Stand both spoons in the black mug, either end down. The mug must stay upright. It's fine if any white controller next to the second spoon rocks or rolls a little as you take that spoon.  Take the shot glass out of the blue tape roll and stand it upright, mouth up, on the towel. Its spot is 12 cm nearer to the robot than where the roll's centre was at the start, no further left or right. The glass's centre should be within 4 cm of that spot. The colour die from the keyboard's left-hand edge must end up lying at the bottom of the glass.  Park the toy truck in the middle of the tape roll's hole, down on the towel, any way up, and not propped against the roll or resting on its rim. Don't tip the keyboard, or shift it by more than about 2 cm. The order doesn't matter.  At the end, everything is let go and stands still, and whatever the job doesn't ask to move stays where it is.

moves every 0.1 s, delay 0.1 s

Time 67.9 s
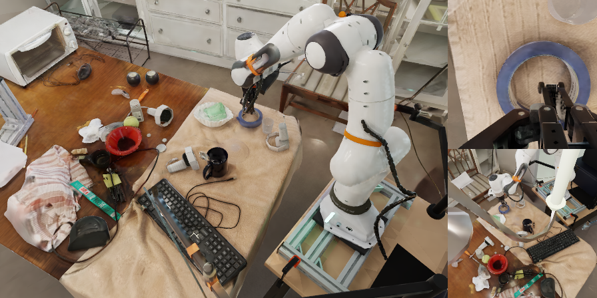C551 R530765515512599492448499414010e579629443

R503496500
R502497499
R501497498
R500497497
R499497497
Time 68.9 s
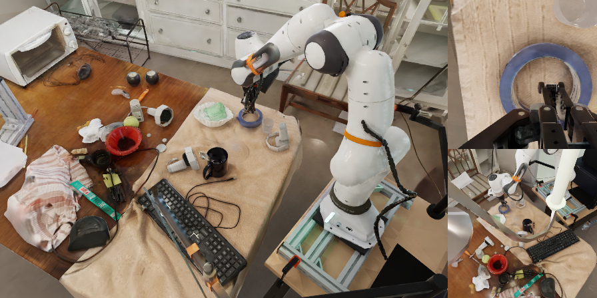C551 R531764516512599492451499413010e579629442

hold
hold
hold
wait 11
R500509500501499502490
R500517500503498503490
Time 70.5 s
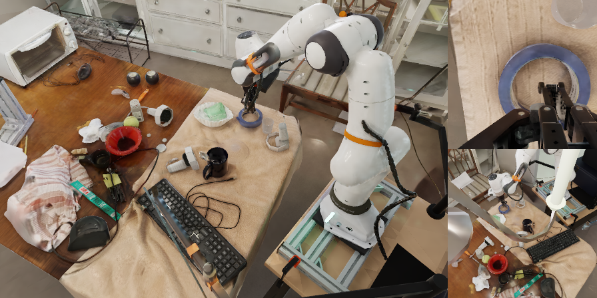C551 R531764515512599491451498413010e579629442

R500523501504498505490
R500526502504498505490
R500525504504498504490
R499520505503499503490
R498518506503499503490
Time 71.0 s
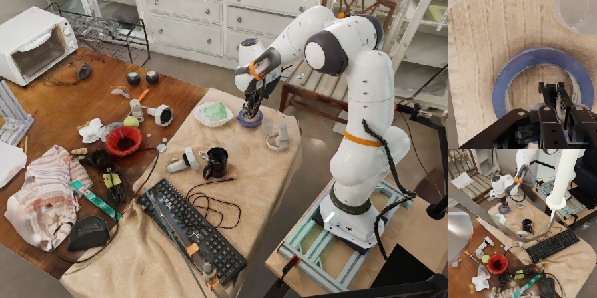C551 R532770514509599494453499412010e578629443

R497516507502499502490
R498515507502499502490
R498516507
R498516507
R498516507
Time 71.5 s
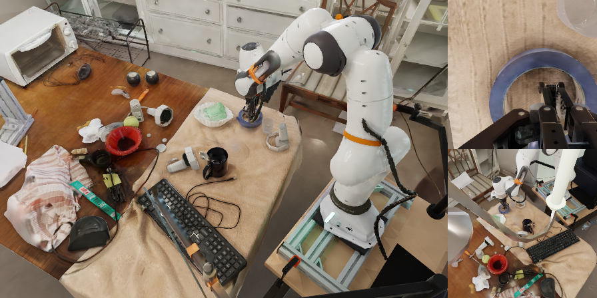C551 R532773514508600495454499411010e578631444

R498514507
R498511508
R498509508
R498507508
R498507508502500501514
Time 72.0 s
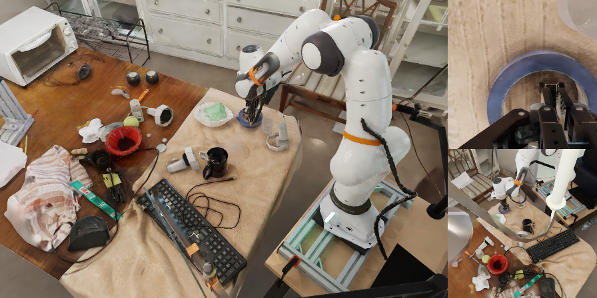C551 R532775513508600495454499411010e577632445

R498507508502500501512
R498506507501500501512
R499505505
R498503504
R497500503
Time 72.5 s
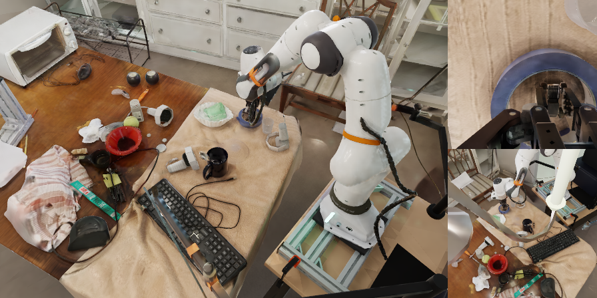C551 R532777515506600496453499412022e577632446

R497499502
R498500501
hold
hold
hold
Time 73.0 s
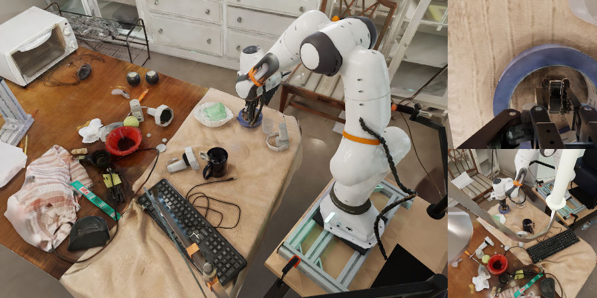C551 R531777516506600496453500411022e577633446

hold
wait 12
R500491499500499500500
R500484500500497500500
R499475499500495501500
R499468498500494501500
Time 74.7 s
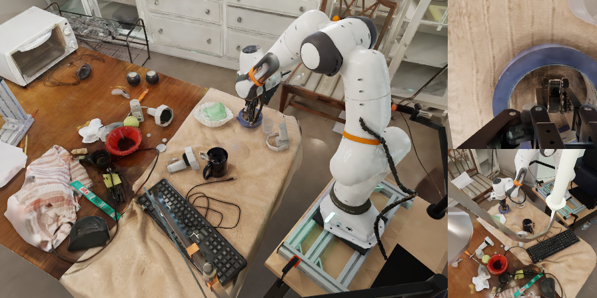C551 R531774516506600496456499410022e578631445

R496458496500492502500
R494451493500490502500
R483451481500488503500
R473455470500486503500
R467466462499487503500
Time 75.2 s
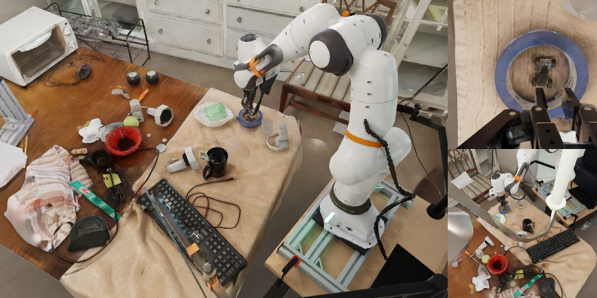C551 R526760514505600497466499406022e581627440

R466477457499488503500
R468485457499489503500
R479492468499492503500
R480492469499492503505
R478490468499492503505
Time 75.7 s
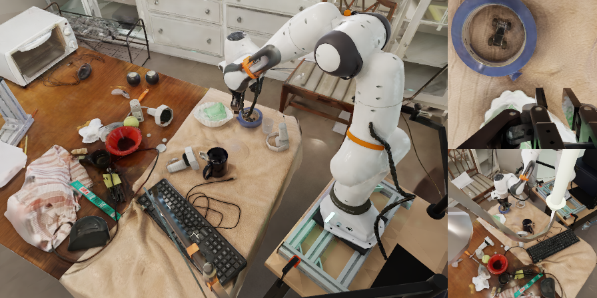C551 R513754503504600498479498402023e581623433

R472488464499491503500
R478490469499493503500
R477489467499493503500
R476489467499492503500
R472488463498491503500
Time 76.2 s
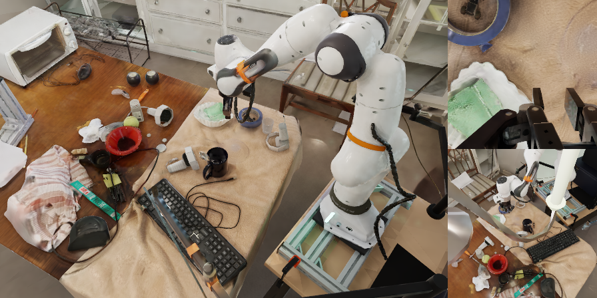C551 R503751492502600498491499400027e579622430

R479490470498493503500
R477489469498493503500
R474488469498493503500
R469487465498491503500
R475489471498493503500
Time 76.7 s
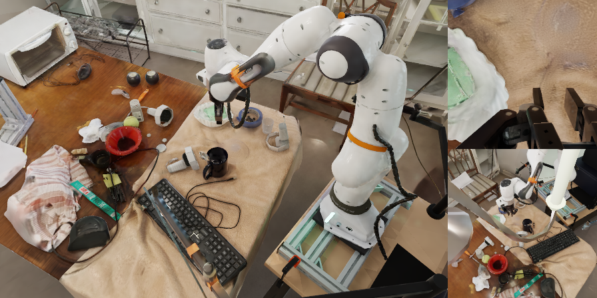C551 R493748482501600498501498400027e578621427

R473488471498493503500
R472487471498493503500
R467486467497491503500
R474489473497493503500
R471489472497493503505
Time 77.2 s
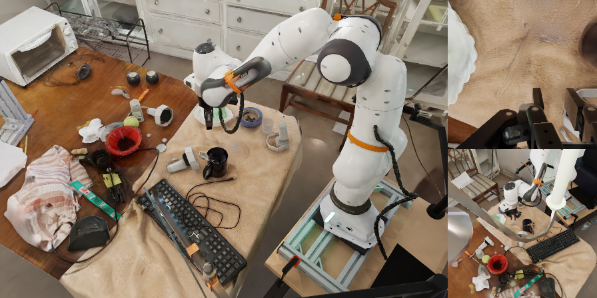C551 R484745473499600498510498400027e576621425

R470490471497492503505
R465489467497491503500
R471492473497493503500
R469493472497493503500
R467494471497492502500
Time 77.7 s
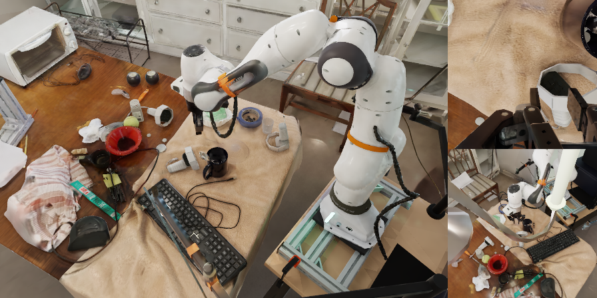C551 R475740464497600498519499402032e574621423

R463494468497491502500
R469496474497493502500
R468497473497492502500
R467499472497491502500
R464499468498490502500
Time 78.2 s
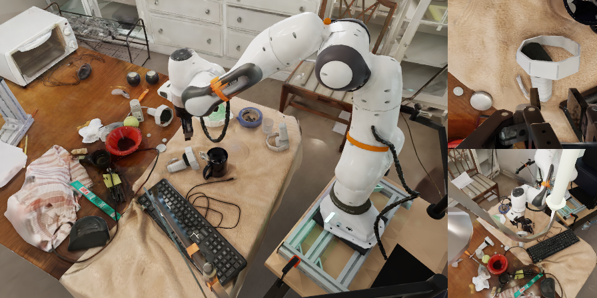C551 R465738454496600497528498404032e571622422

R471501474498492502500
R470504472498491502500
R470506470499490502500
R467508466499489502500
R473508473499492501500
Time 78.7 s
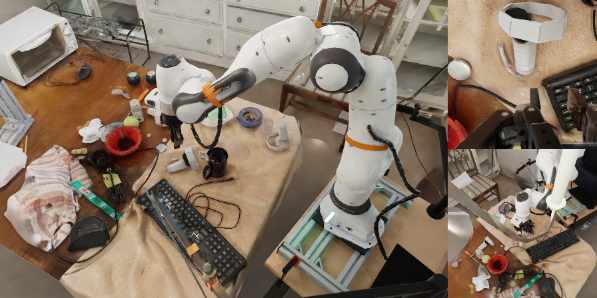C551 R456737443494600495538498408032e567625422

R473512471499491501505
R473515470499491502505
R470518465499490502500
R475515472499492502500
R474518471499491503500
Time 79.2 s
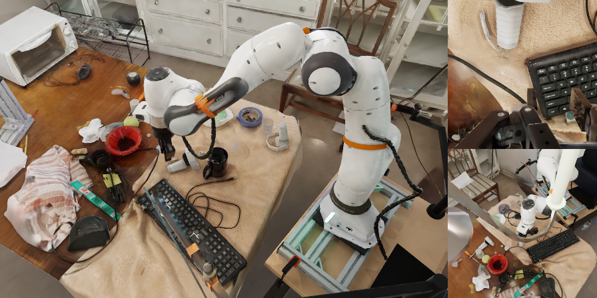C551 R448741430494600494549497413037e561629422

R473520470499491503500
R470523465499490504500
R474520472499492504500
R473521469499492504500
R473522469499491504500
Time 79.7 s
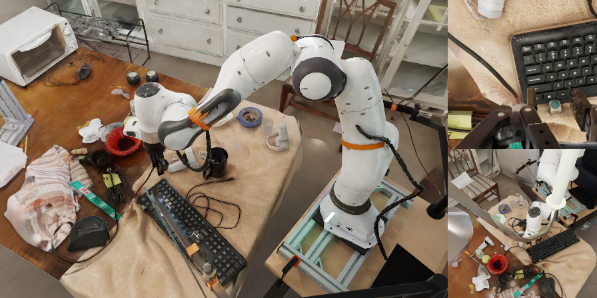C551 R443746421494600493556497417037e555633422

R472522467499491504500
R475520472499492504500
R477518474499493504500
R479516478499494504500
R481515481499494503500
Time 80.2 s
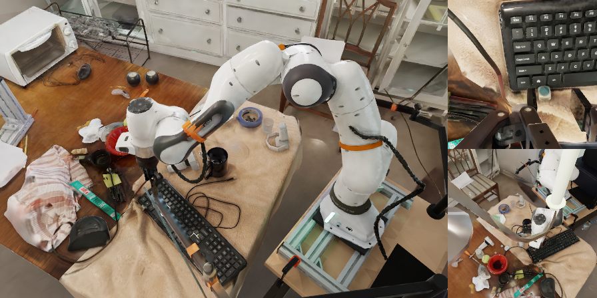C551 R437752412493599492563498422037e550637421

R482513482499495503500
R483512484499495503500
R485510487499496503500
R487510488499497503500
R487510488500497503500
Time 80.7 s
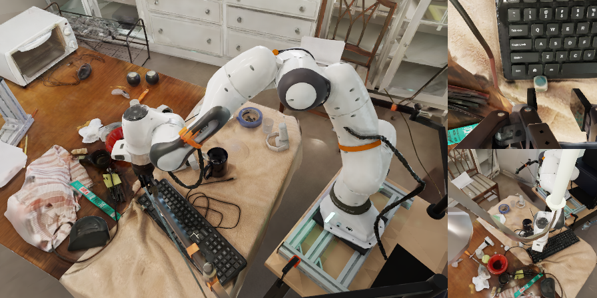C551 R434754408493599491566498425037e547640421

R487510488500497503500
R487510487500496503500
R488509488499497503500
R490508491499498503500
R491507493499498503500
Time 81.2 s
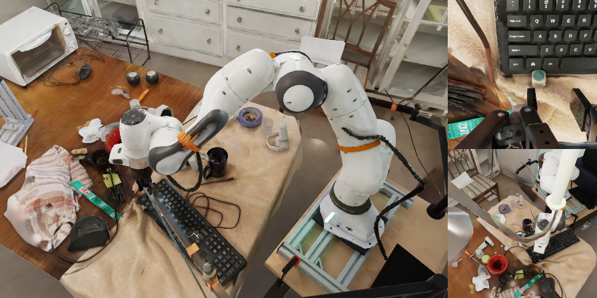C551 R433756405493599491568498426037e546641420

R492506495499499503500
R492505495500499503500
R492505495
R494505495
R496505497
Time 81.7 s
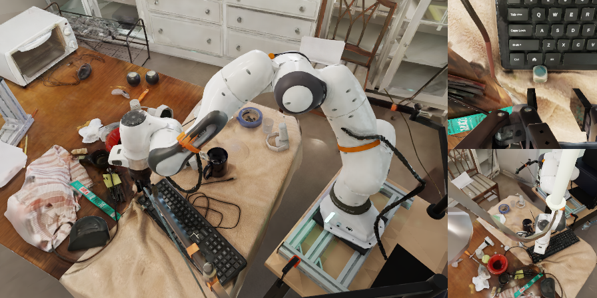C551 R431757403490599490568499427037e545642420

R498503500
R499501502
R500499503
R500499502
hold
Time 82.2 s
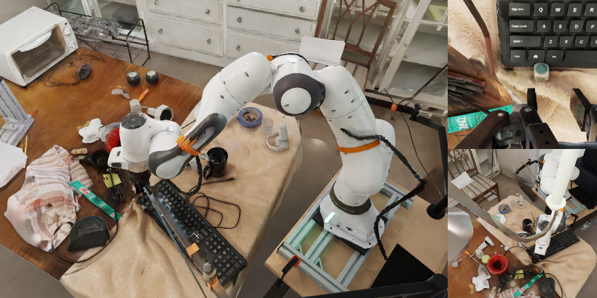C551 R430757404490599491569500427037e544643420

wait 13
R500508499
R498517498
R496528496
R493535495
R491534495
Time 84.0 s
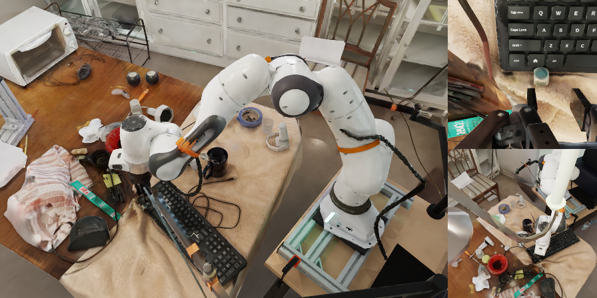C551 R431763403491599491569500428037e543645419

R490530496
R489524497
R489519498
R490516499
R491514499
